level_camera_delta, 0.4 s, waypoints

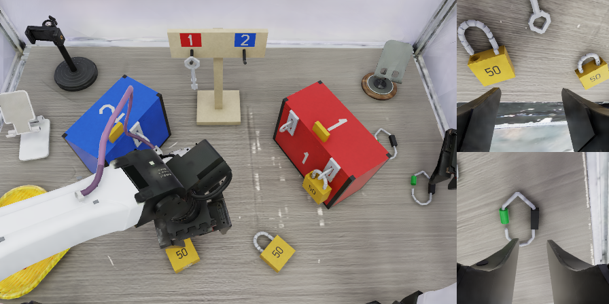R 480 663 301, 7 97 24, 95 1 -31, 32. L -40 631 173, 14 98 17, 95 -18 26, 74. Camera 720, 2 88 48, 100 -2 0

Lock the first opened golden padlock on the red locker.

R500500500500500500501 L464509479471477510501
